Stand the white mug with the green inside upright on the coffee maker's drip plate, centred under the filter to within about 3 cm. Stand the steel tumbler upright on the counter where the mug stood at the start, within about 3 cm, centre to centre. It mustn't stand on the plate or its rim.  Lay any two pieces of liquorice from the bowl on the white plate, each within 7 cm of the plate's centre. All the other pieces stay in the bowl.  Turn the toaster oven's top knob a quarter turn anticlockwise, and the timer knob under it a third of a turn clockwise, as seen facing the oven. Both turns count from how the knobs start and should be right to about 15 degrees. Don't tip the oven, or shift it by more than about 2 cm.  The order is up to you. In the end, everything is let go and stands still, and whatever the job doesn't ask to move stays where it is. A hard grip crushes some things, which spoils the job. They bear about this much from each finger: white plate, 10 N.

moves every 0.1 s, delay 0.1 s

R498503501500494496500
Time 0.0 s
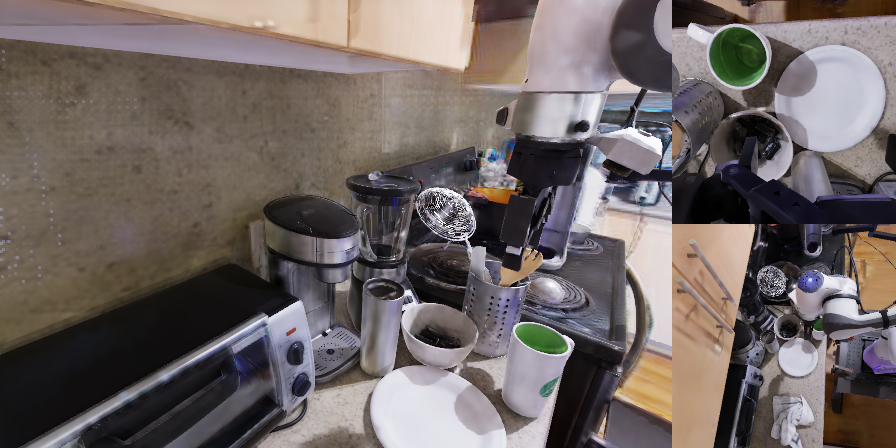C521 R565552355502600503433504426087e655473275

R495506502499489493500
R490512504498477485500
R486516508498468478500
R480520512497458470500
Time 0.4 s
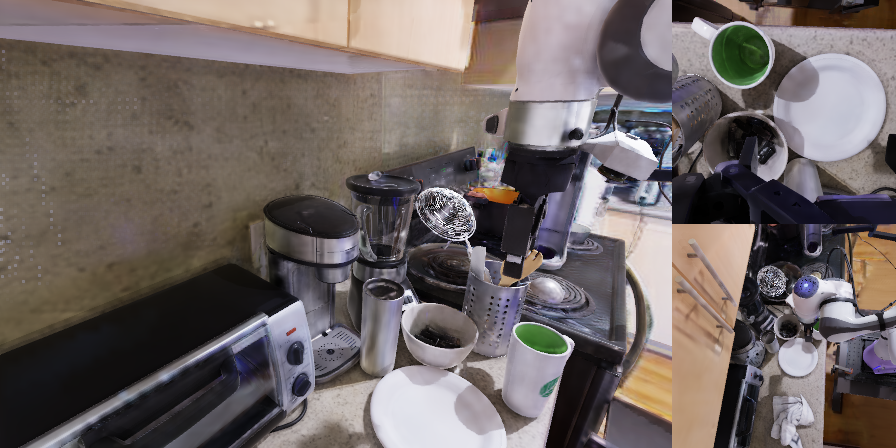C521 R565555354509600503443508418087e652471278

R475524515496451465500
R471526517495447461500
R469527518495445460500
R467528520498443461500
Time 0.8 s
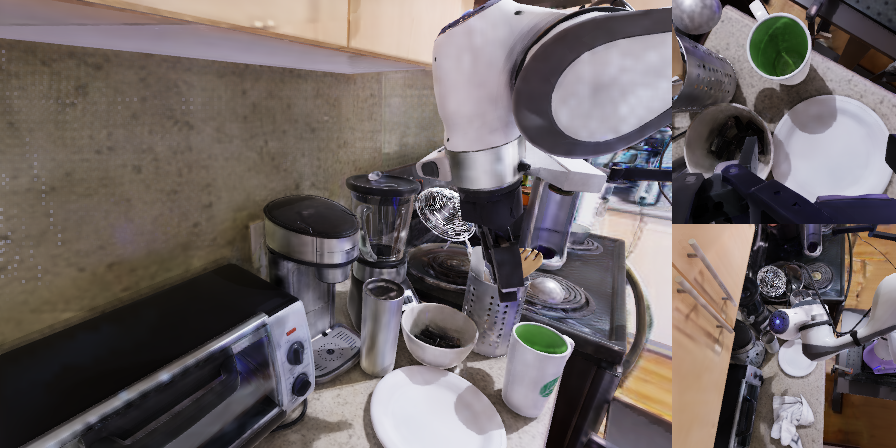C521 R560563356537592513492517402087e636468290

R466527520501442463500
R466527519505441467500
R466526518508440471500
R465527517512438478500
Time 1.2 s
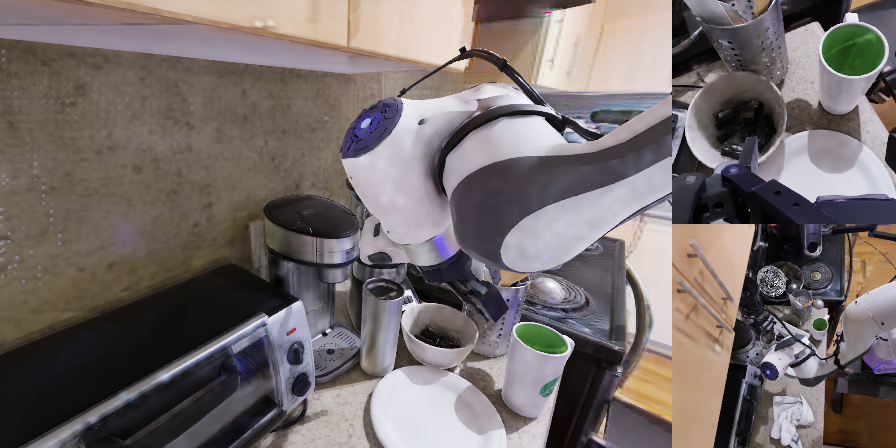C521 R550572361551574543554511417087e619469298

R466529516514436482500
R470530514516435487500
R472530511516435490500
R478527507514441492500
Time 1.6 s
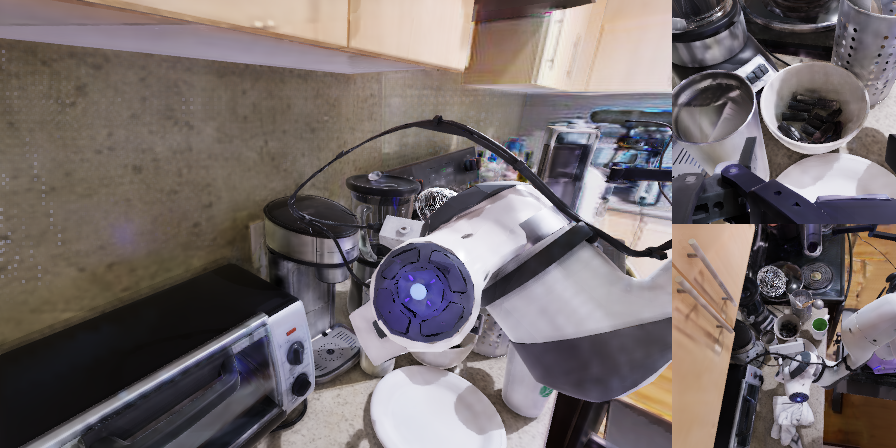C521 R537582367522556580595507469087e615470298

R483523504513447494500
R489516503509459496500
R492511502507468498500
R496503500503481500500
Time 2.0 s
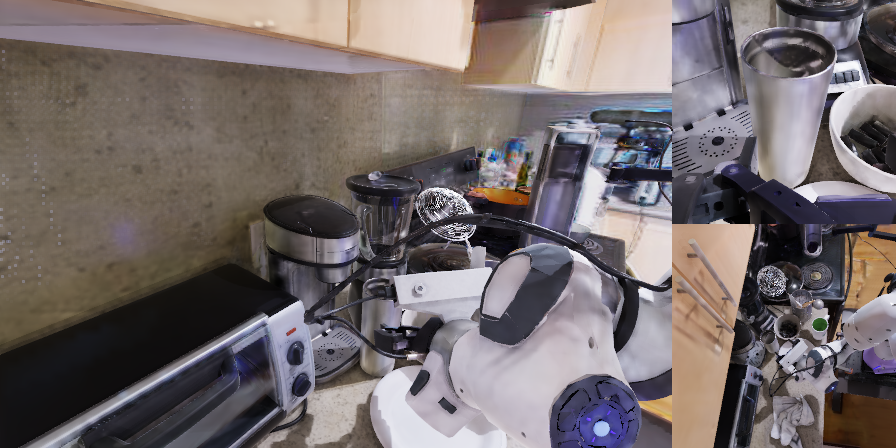C521 R530591370480544588597499523087e615470299

R498498499501490501500
R499496498500495501500
R500494498499497502500
R501494498
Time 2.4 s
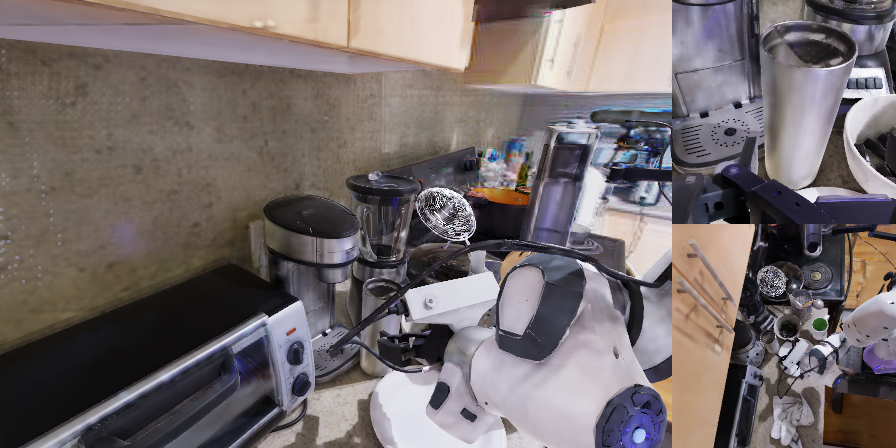C521 R529592370471542586594497534087e616470300

R502495499
R503494500
R503496501
R502497501
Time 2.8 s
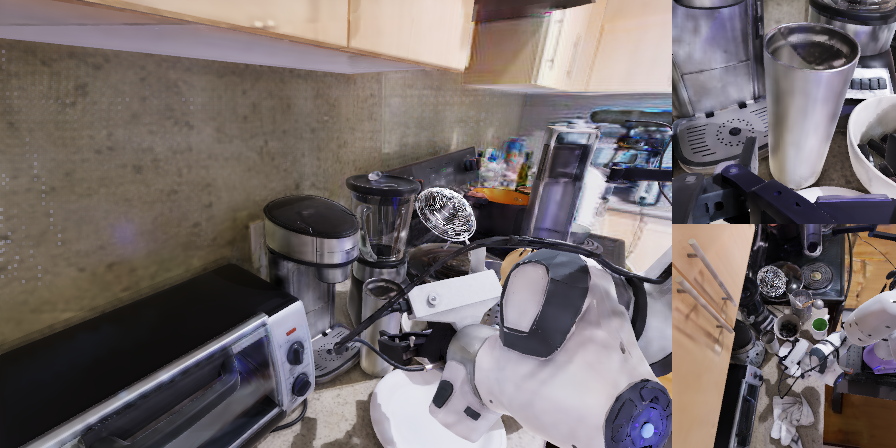C521 R529592369469542585594499535087e617469299

hold
hold
hold
hold
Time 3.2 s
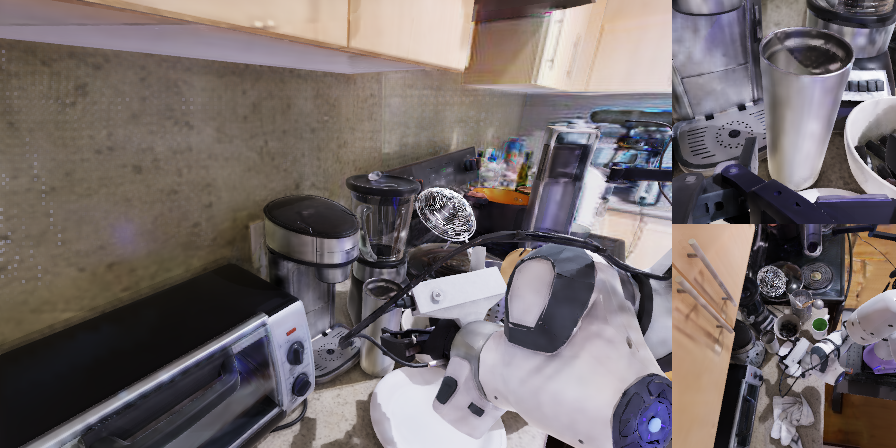C521 R530591370468542585594499535087e619469299

hold
hold
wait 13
R496506507
R493513513
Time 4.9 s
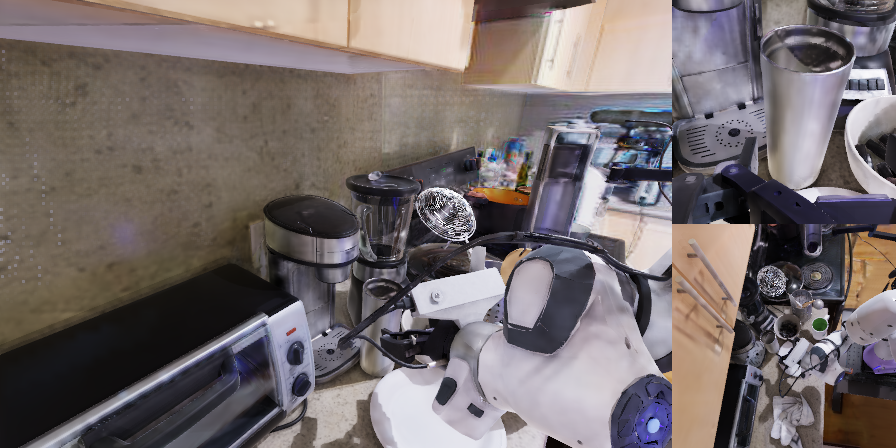C521 R529591370468542585594499535087e618469299

R489523523
R485531531
R483531538
R481529542
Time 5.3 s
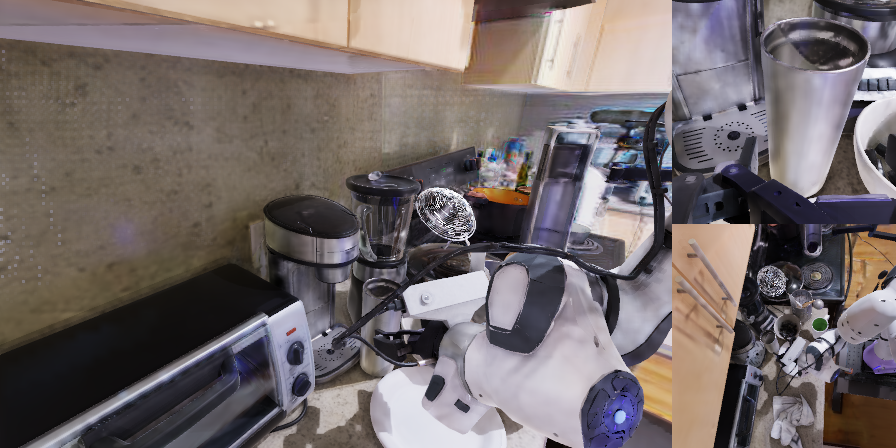C521 R527596375467542584593500536087e612471304

R482522539
R484515534
R486509527
R488505521
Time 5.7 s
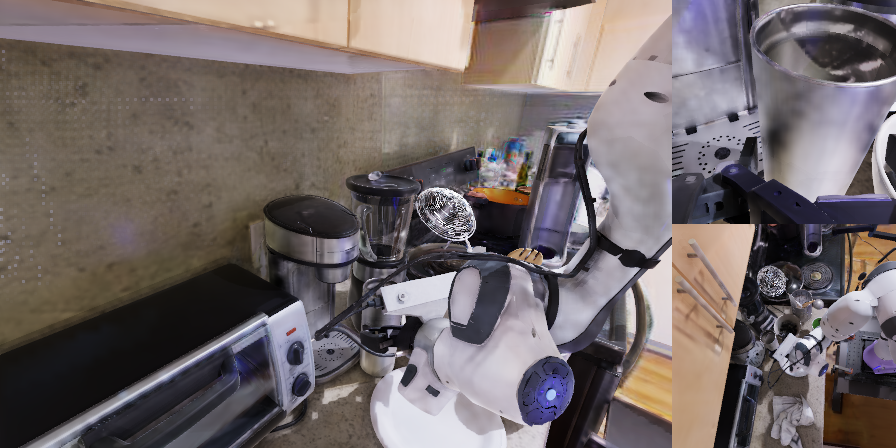C521 R523602387469542585594499535087e603475312

R491503513
R494502506
R496502501
R498501499
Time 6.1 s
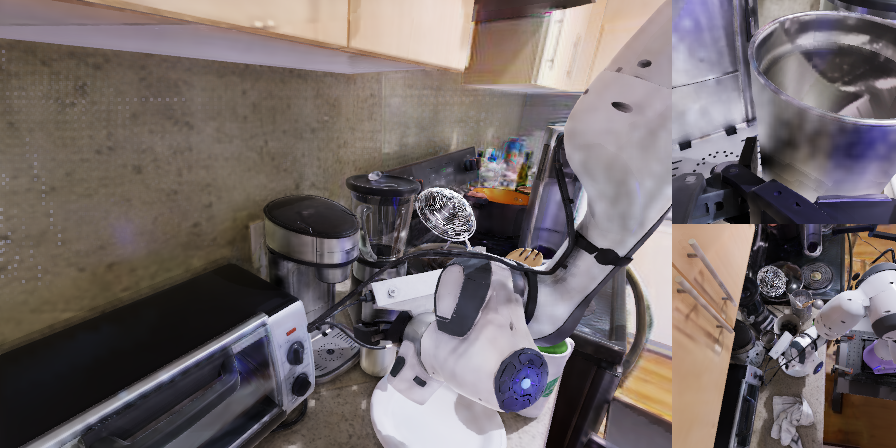C521 R521603391469541586594499535087e601477315

R498500498499500500460
R499500498500500500460
R499500499500500500460
R500500499500500500460
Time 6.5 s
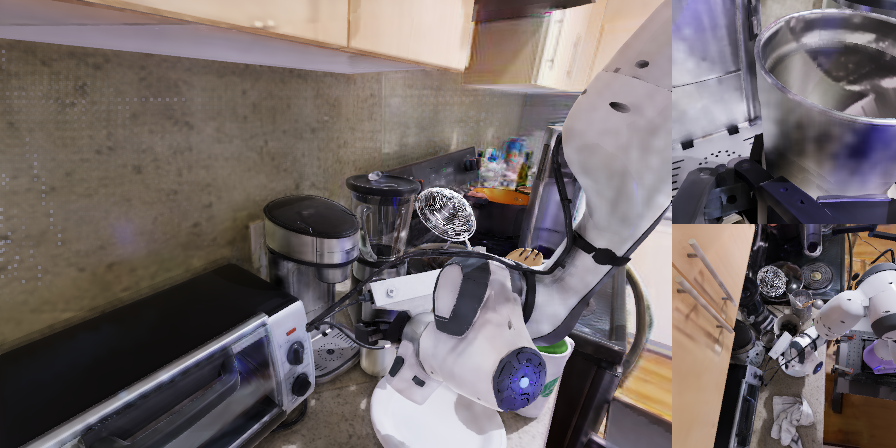C521 R520603391469542585594499535076e600477315

R500500499500500500460
R500500499500500500460
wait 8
R500490499
R500479499
R502466494
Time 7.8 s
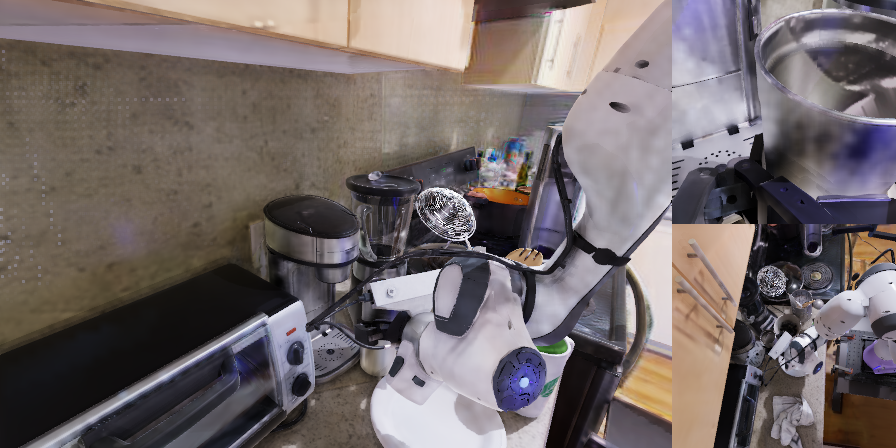C521 R520603391468542585594499535076e601477315

R504453490
R502451480502499499490
R501455470502496499490
R493468453502492499490
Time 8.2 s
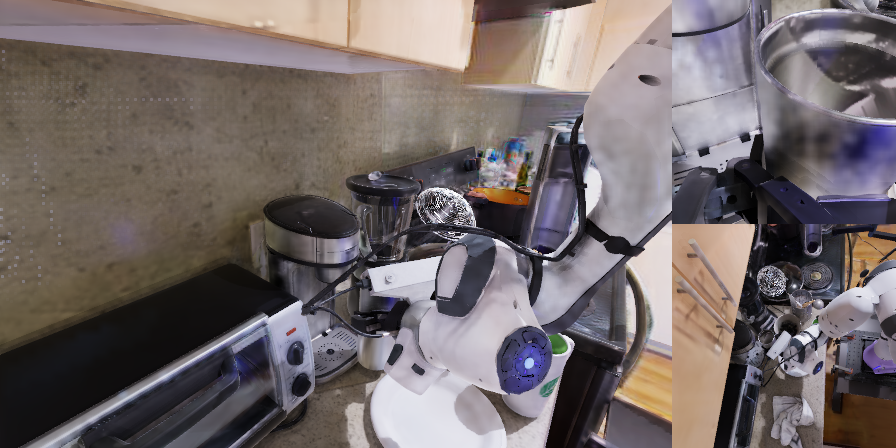C521 R518596388467543584593500537076e605475311

R486478441502489499490
R479486432502487499490
R474489427503485499490
R473490428503485500490
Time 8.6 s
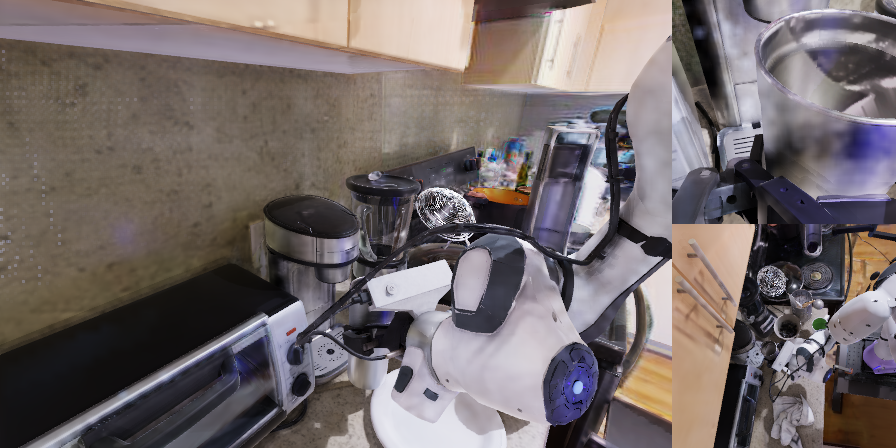C521 R511593370456544578587501549076e609472305

R473490431503485500490
R477496443503488501490
R481502453504491501490
R487510468504495502490
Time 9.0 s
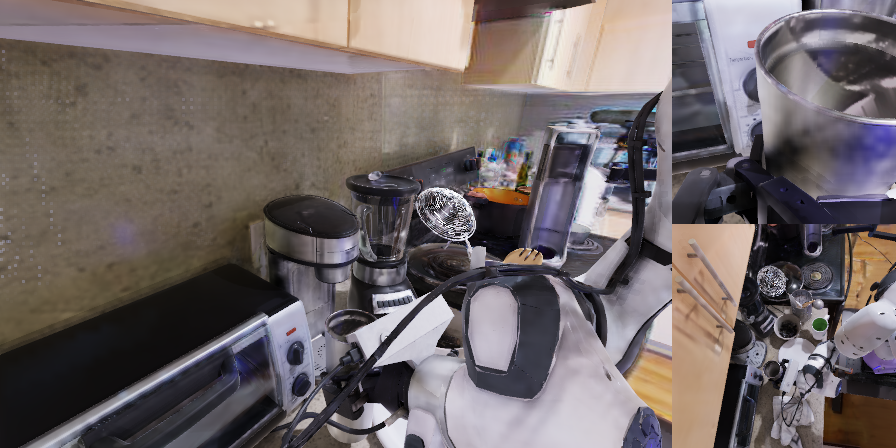C521 R501594348444545570578500563076e607472301

R490518479504499502490
R494519491503501502490
R495517498503501502490
R495513504503501502490
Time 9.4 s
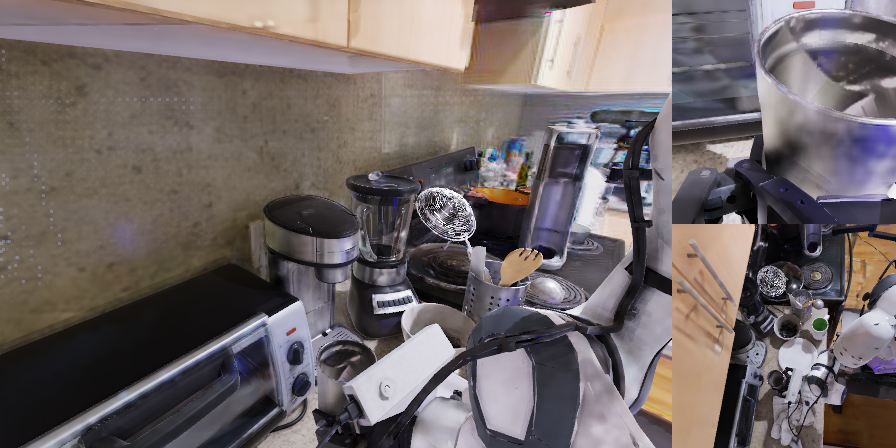C521 R500600339442545568576499565076e603474301

R493509505503501502490
R493502505503501503490
R495502503
R496502503
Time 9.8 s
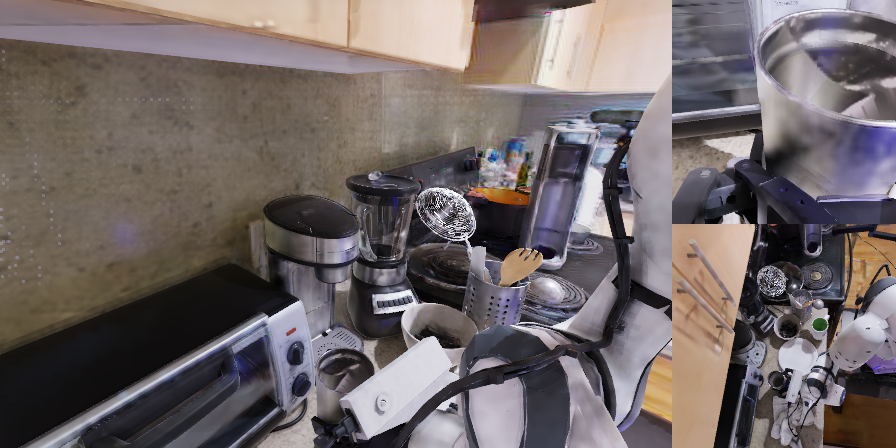C521 R499603340442543569576499565076e599475302

R497502502
R497502502
R497501502
R498501502
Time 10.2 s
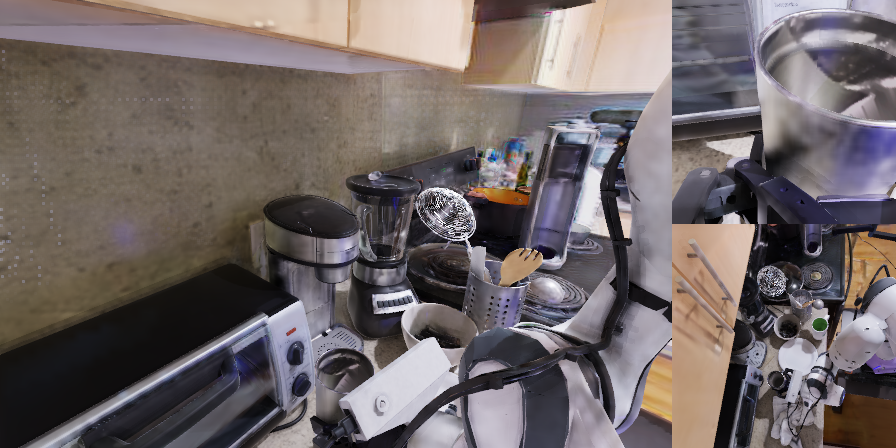C521 R499603340442543569576499565076e599476302

R498501501
hold
hold
hold
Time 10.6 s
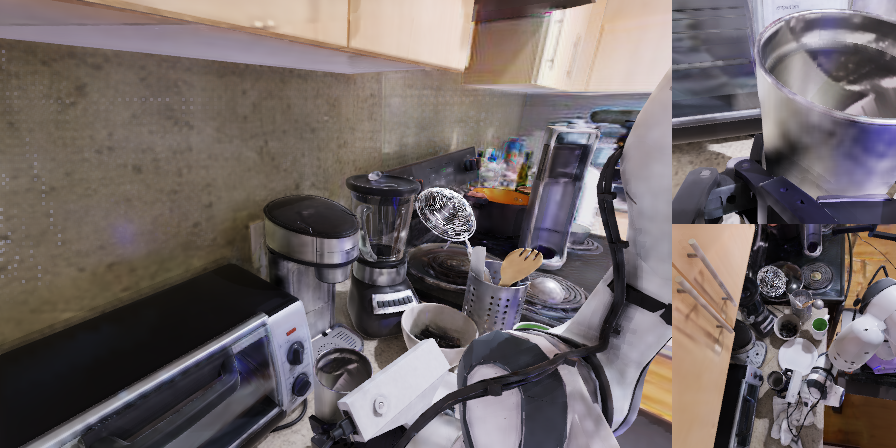C521 R498603340442542570576499565076e598476302

hold
hold
hold
R501502500499500500514
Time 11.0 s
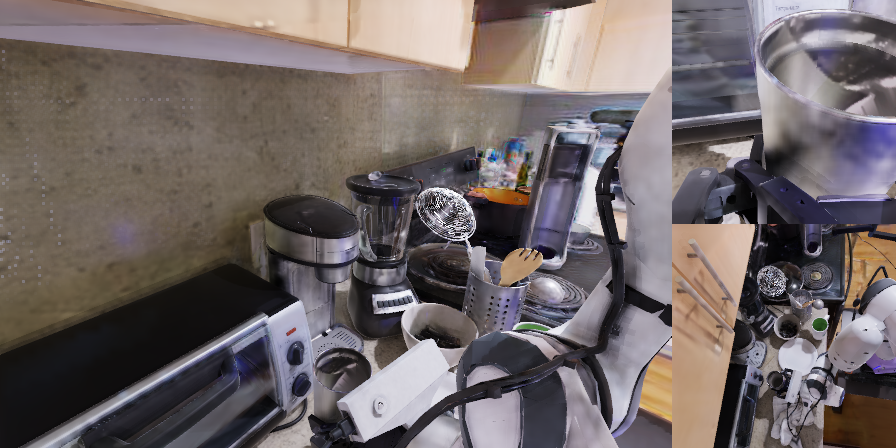C521 R498603340441541570576499564076e598476303

R501501500499500500511
R501501500499500500511
R501500500500499499506
R505490494
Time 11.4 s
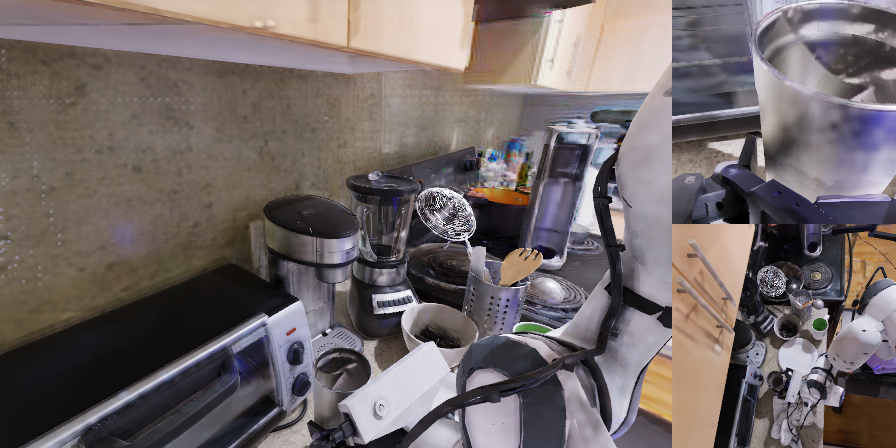C521 R498605340442542570577500564087e597476303

R510480489
R520472477
R532465467
R545461460500503499500
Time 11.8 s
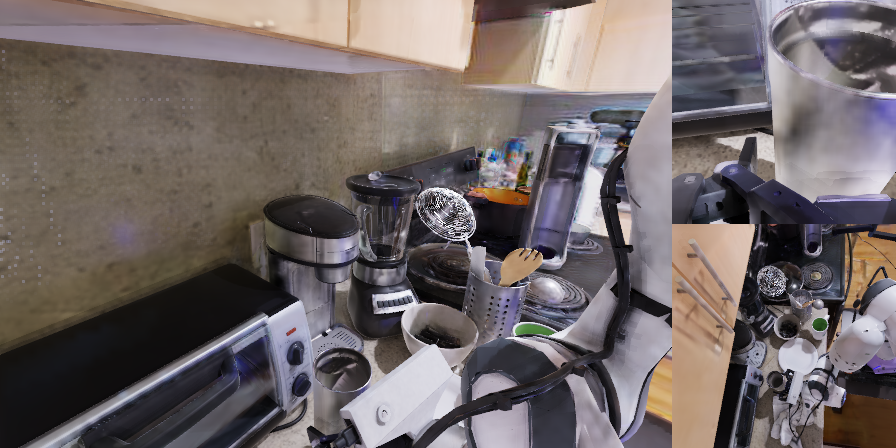C521 R499603337441542569576501565087e599475301

R554459458500506499500
R555465471498514498500
R553472485496520498500
R552477505492531497491
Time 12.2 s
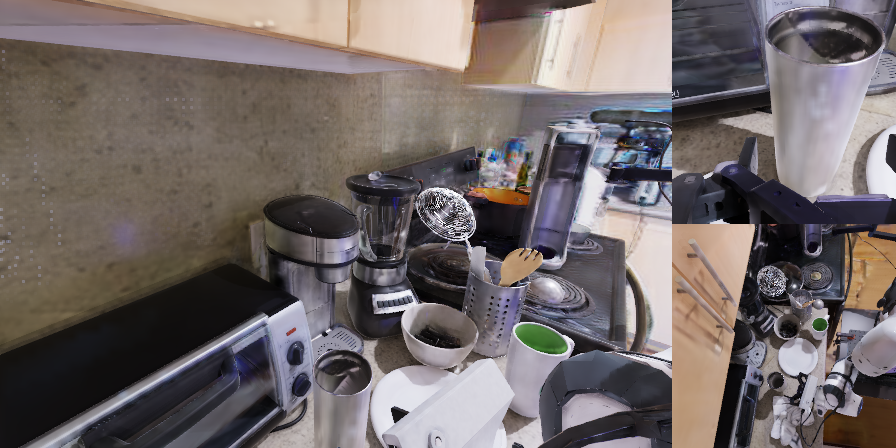C521 R510597325447545572581503559087e610471294

R551479518490540496491
R552479526486550496487
R550478527483556497494
R546481527481559501488
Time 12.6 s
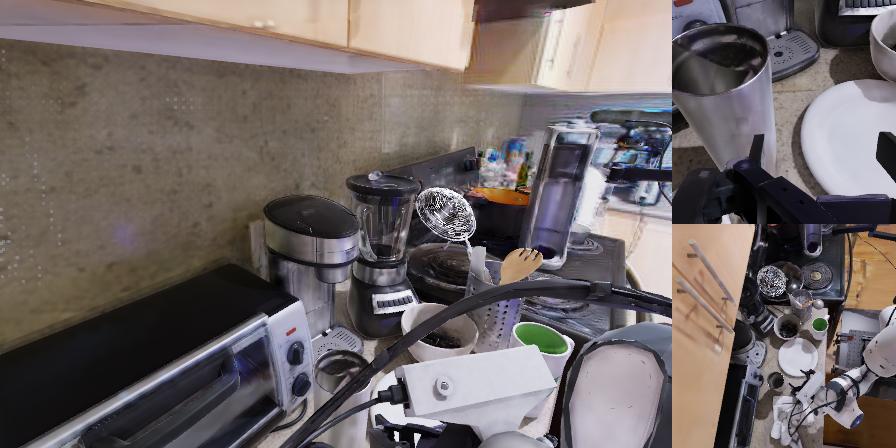C521 R524592329481555581598506519075e617469291

R543486528480561504493
R537493529481563510488
R532499527483564514494
R523505524486565521488
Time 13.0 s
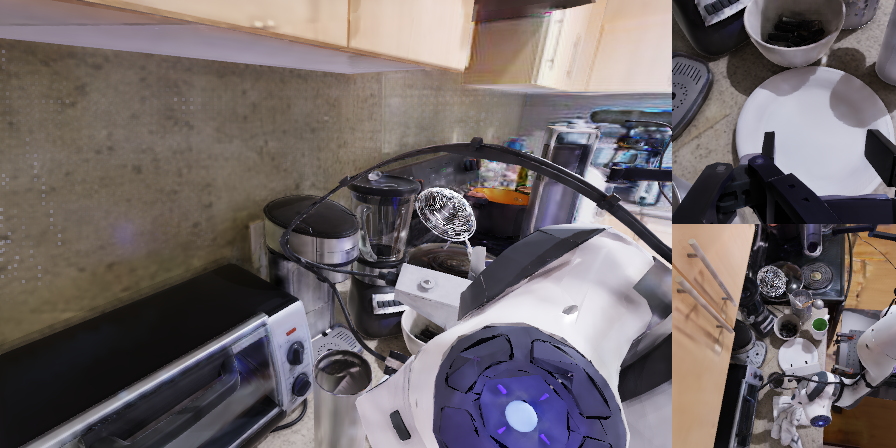C521 R537588338524570567589512456061e617469293

R517508522489566525494
R513507520492566527488
R509506519493566530494
R506505518494566531488
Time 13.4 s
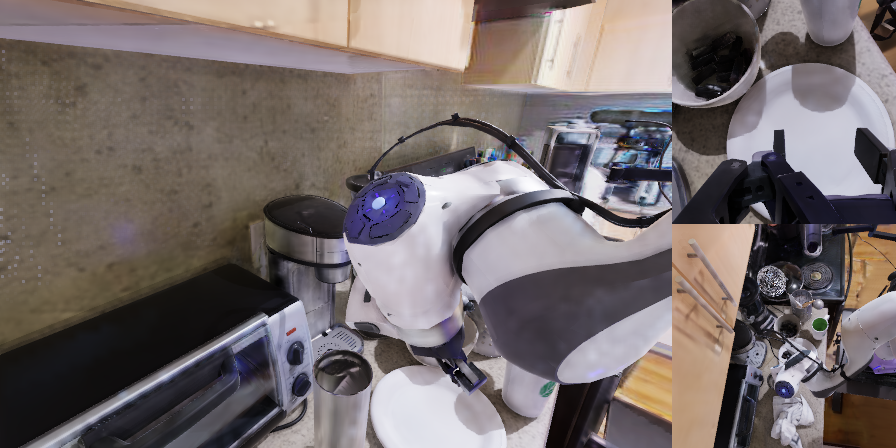C521 R543591347540584537537522410048e615470299

R506503519495566532494
R507500519496566532489
R509499519497567531495
R511499518499568527492
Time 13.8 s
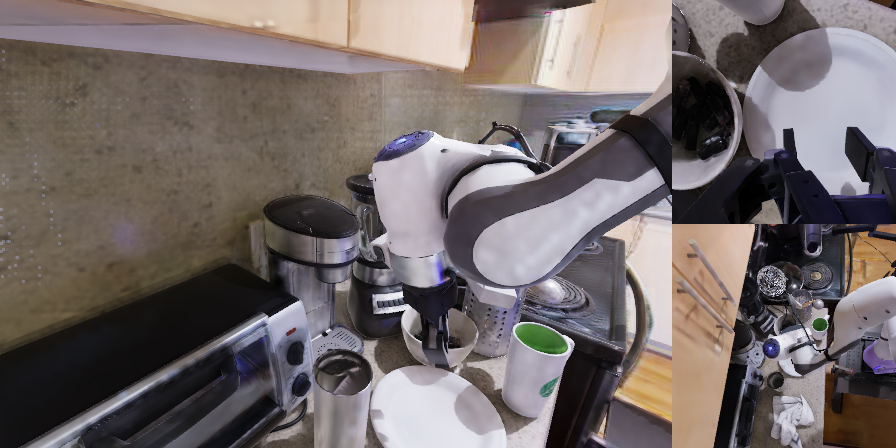C521 R543594356527596510465519408036e618469302

R513500518499569523500
R512501518500571516495
R511502519499572511500
R509504521497572505500
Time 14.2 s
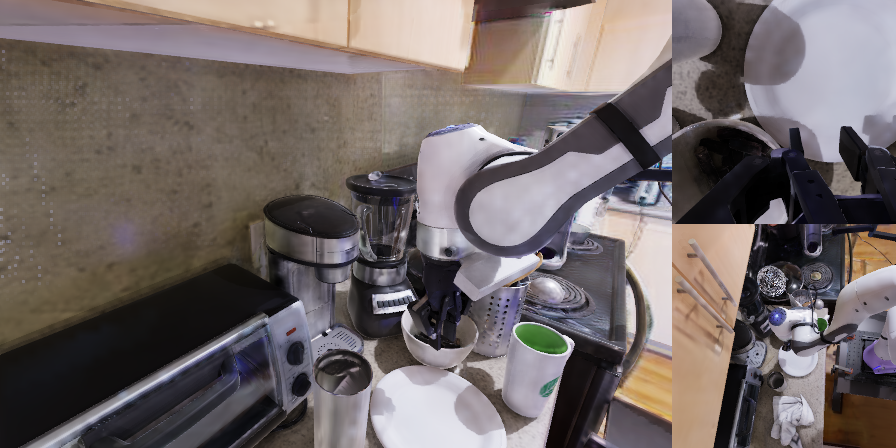C521 R546595365509600498411507455029e622469303

R507506522496572502500
R505509525494572499500
R502510529493573498500
R500510530492572498500
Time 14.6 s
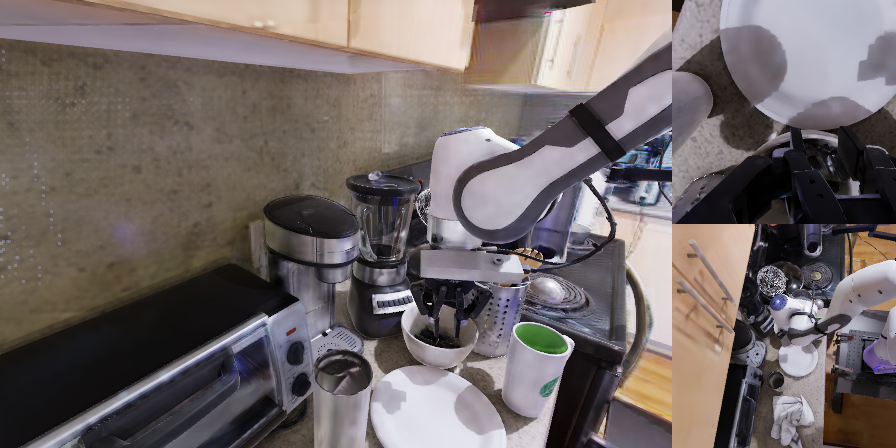C521 R550598373504600493404505528028e621470307

R500509529492571497500
R500507525492564497500
R500505521492557497500
R498502514493544499500
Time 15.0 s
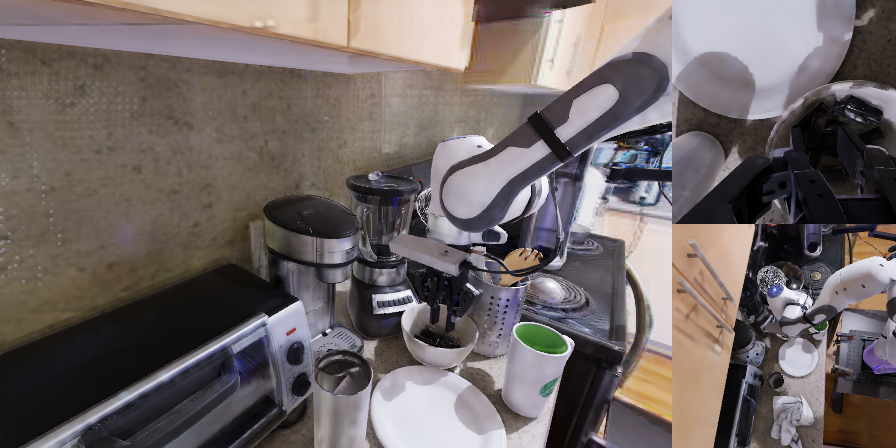C521 R551602383499599488445510583028e617472313

R497500509494534500500
R496498503495521501500
R496496498496511501500
R496495496496505502500
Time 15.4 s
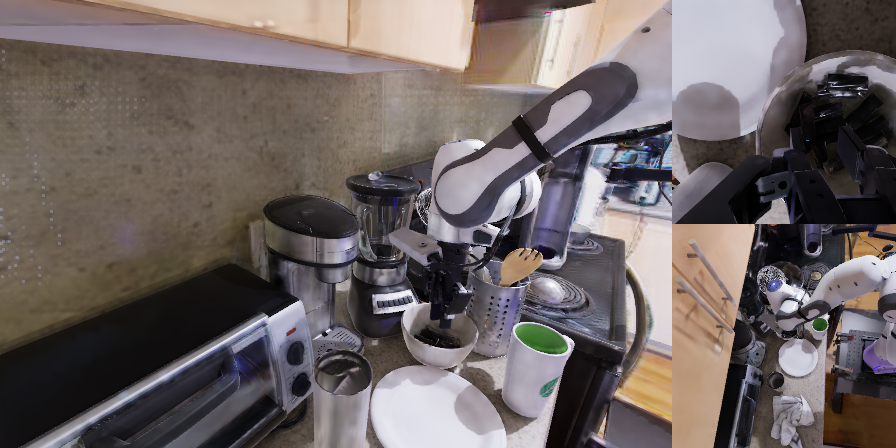C521 R552603387497599486476513596028e615473317

R496494495496503502500
R496494495496502502500
R497494495497501502500
R497495496497500502500
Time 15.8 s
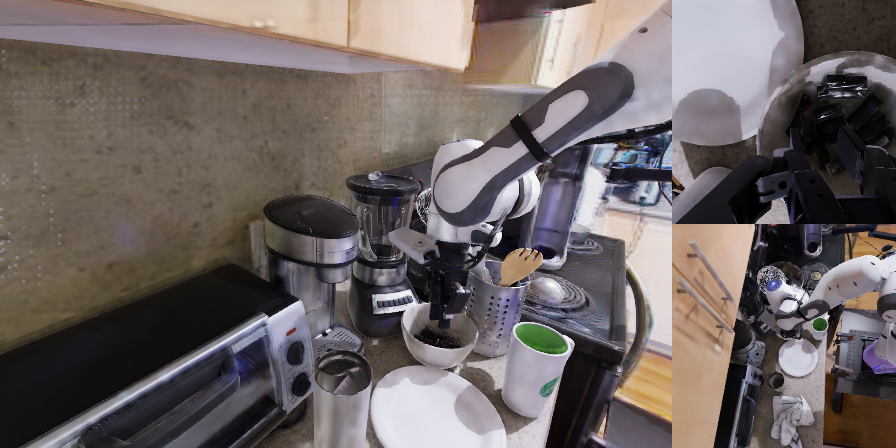C521 R551603387496599485479514597028e614473317

R499496497
R500497498
R501498499
hold
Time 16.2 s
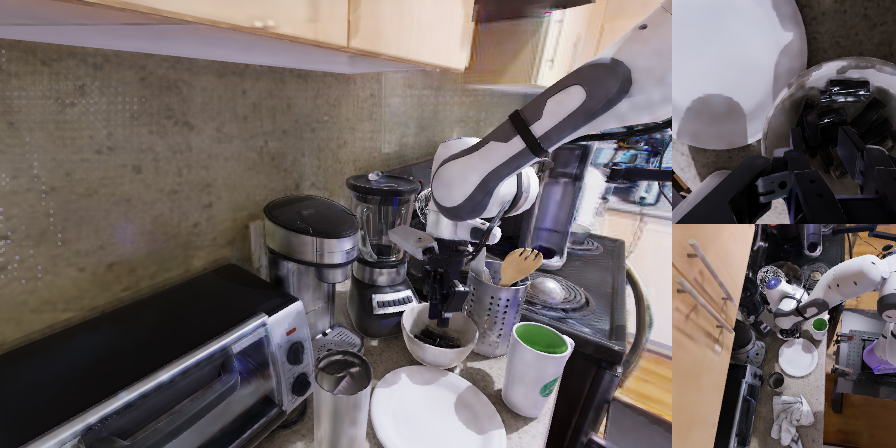C521 R551602387495598482479516597028e614473317

hold
hold
hold
hold
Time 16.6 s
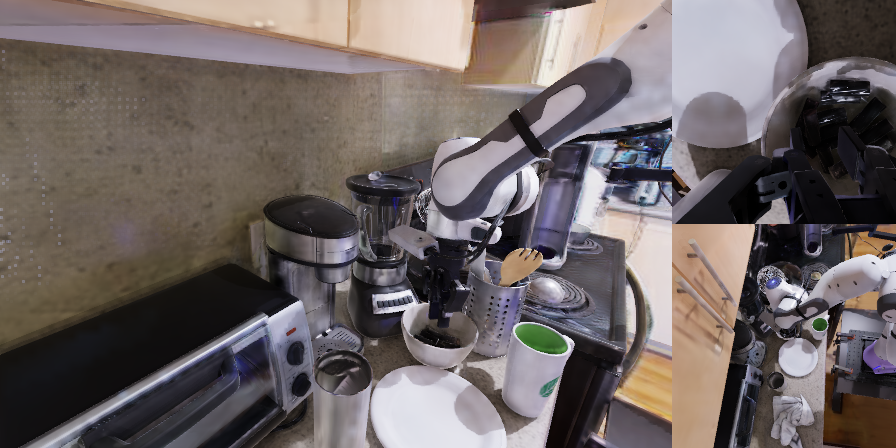C521 R551602387495598482478516596028e615473317

hold
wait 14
R501509502501501499500
R503519504
R503531504500502499500
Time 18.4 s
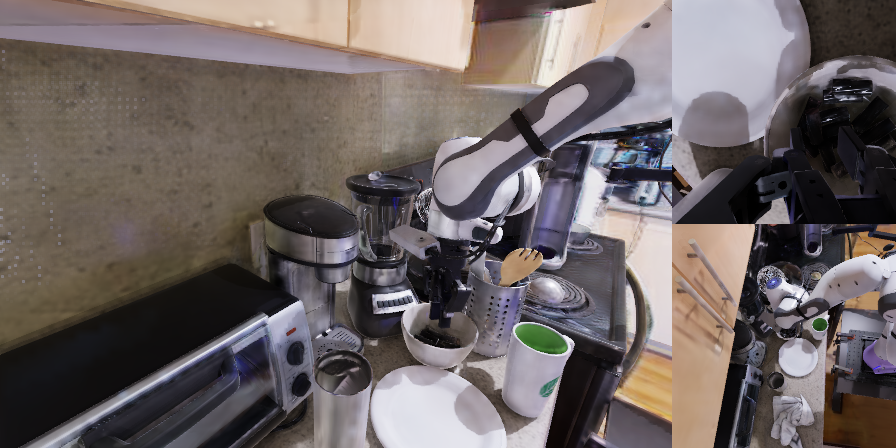C521 R551602386495598482478517596028e615473317

R501542504
R498547503
R496547502
R495540502
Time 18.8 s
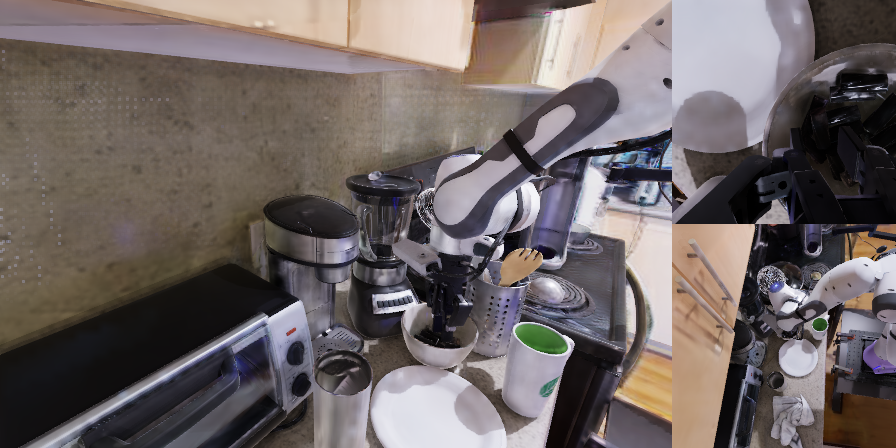C521 R553611385495598481480517597028e612475320

R493532502
R492526501
R491523501
R492518502
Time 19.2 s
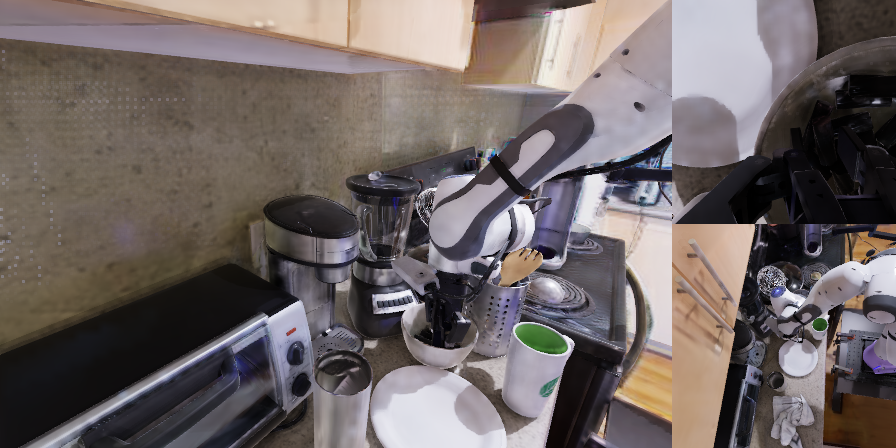C521 R554619385496598481481518597028e609477323

R492514502
R493510503
R493508503
R493508502502499500472
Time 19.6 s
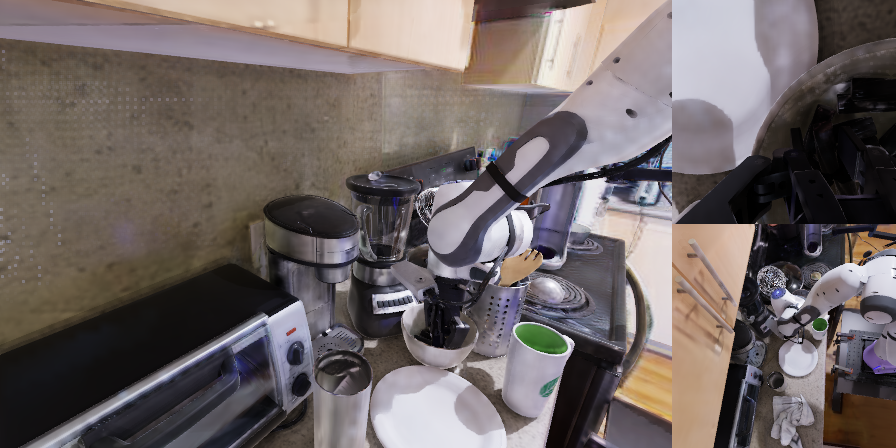C521 R553621384496598481481518597028e608478324

R493508502502499500472
R494507502501499500475
R496506500500500500484
R497506501500500500484
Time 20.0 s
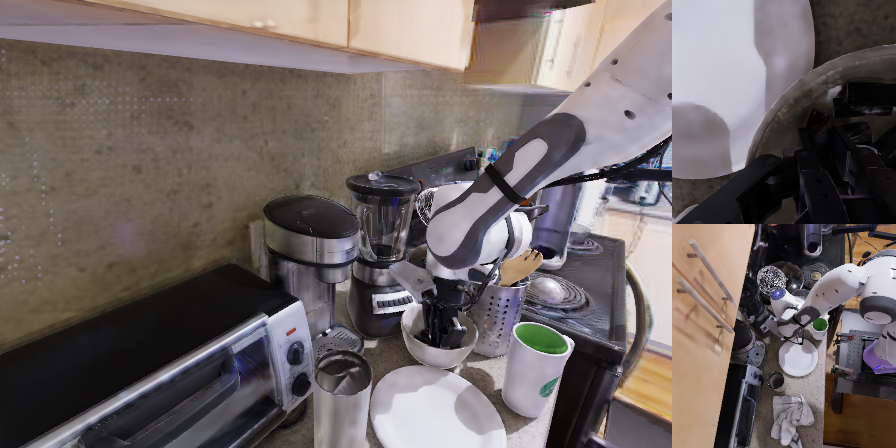C521 R552622385495598482480516597017e607478324

R497506501500500500484
R497506501
R497506501
R497506501
R497506500
R497506500
R497506500
R497506500
R498506500
R498506500
R498506500
R498506500
R498506500
R499496504
R500486508
R501464511501493500490
R502443513502487500490
R505431508503482500490
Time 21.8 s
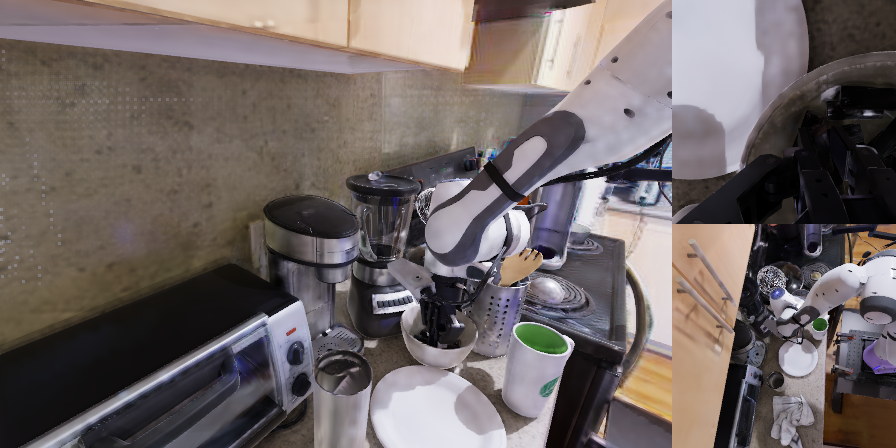C521 R551619386495598483477515596016e608478324

R508427502504480499490
R509438486504477499490
R509451472505474499490
R506467449506467499490
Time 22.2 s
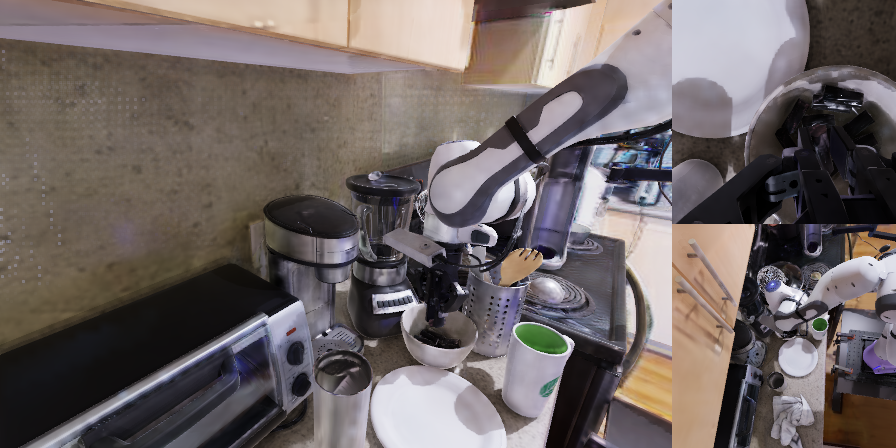C521 R549602387495599486458511590016e614473316

R505478430508461499490
R505491419509457499490
R504499417511456501490
R507517429510462501490
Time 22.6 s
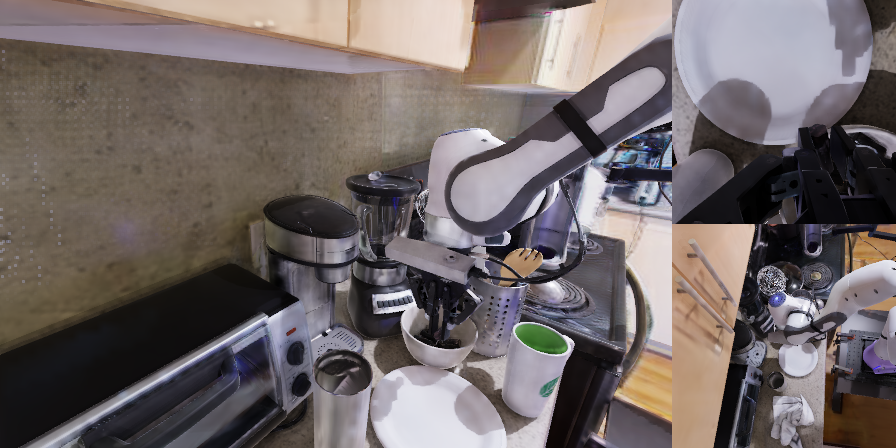C521 R546598368499599490427506568016e620470306

R509531442509467501490
R511547463507477501490
R510557479506484500490
R508552493504490500490
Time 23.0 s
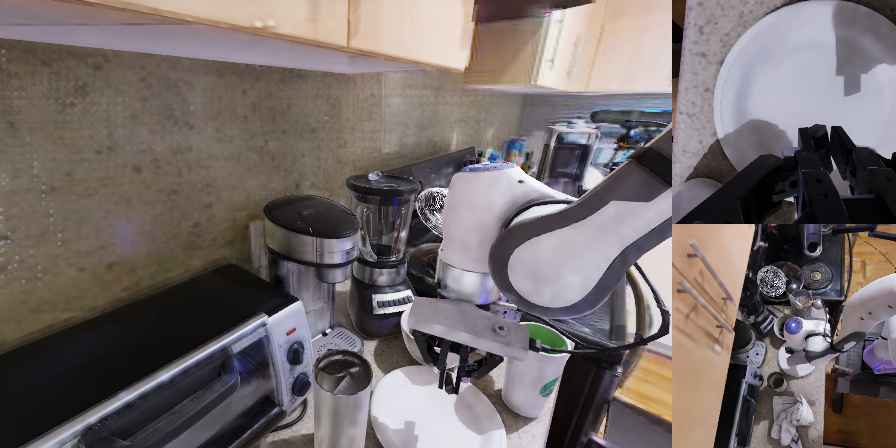C521 R546608349499600497410500543016e622469301

R505545500503494499490
R502535504502497499490
R500527506
R500515506
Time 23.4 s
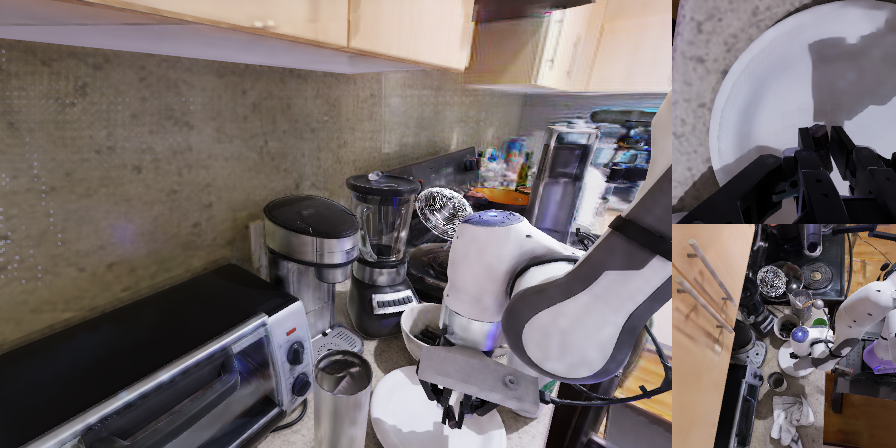C521 R547622347499600498407500537016e615471306

R500507507
R500500508
R500497508
R500496508
